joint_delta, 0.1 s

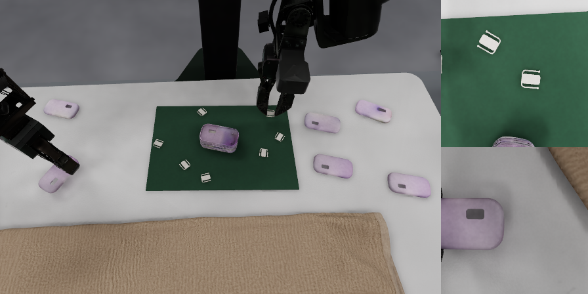R joints -79 -53 101 -68 -158 39 -57, 468 -360 32, -1 -1 -100, -51 -86 1, 46. L joints -71 47 -97 -114 139 22 71, 346 112 39, 13 -1 -99, -12 -99 0, 19. Camera 715 -23 559, -47 1 -88, 4 100 -1

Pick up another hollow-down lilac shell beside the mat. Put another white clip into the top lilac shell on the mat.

R498500498498498500501493 L480455512515528507521495
